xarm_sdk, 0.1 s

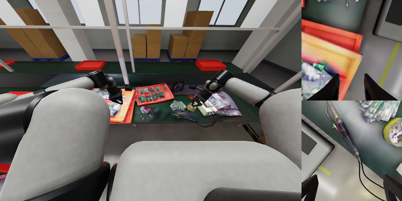R 477 -275 220, 15 14 -98, 65 -76 -1, 77. L 458 257 250, 5 -19 -98, -96 -27 0, 29. Base. Camera 63 61 669, 70 -1 -72, 0 -100 1
right.set_servo_cartesian([476.6, -274.8, 219.8, -179.5, -11.8, 40.4])
right.set_gripper_position(723)
left.set_servo_cartesian([458.3, 257.4, 249.8, 179.8, -11.3, -74.4])
left.set_gripper_position(276)
base.move(0.0, 0.0, 0.0)

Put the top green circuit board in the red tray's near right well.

right.set_servo_cartesian([476.5, -274.8, 219.8, -179.5, -11.9, 40.5])
left.set_servo_cartesian([458.4, 257.3, 250.1, 179.9, -11.3, -74.4])
left.set_gripper_position(280)
base.move(9.8, 1.1, 0.0)
